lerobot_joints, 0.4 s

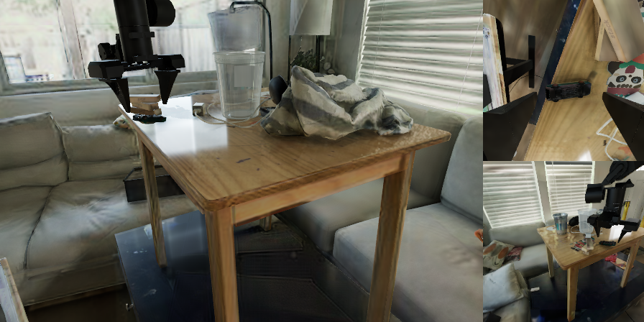R joints 24 126 104 -68 2 -74, 394 163 46, 2 -4 -100, 99 13 1, 85. Camera 108 -440 182, 62 68 -39, 74 -68 -1
{"j1.pos": 23.6, "j2.pos": 126.3, "j3.pos": 104.3, "j4.pos": -67.9, "j5.pos": 2.2, "j6.pos": -74.1, "grip.pos": 99}

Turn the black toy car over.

{"j1.pos": 23.8, "j2.pos": 127.1, "j3.pos": 104.8, "j4.pos": -68.0, "j5.pos": 2.7, "j6.pos": -74.4, "grip.pos": 100}
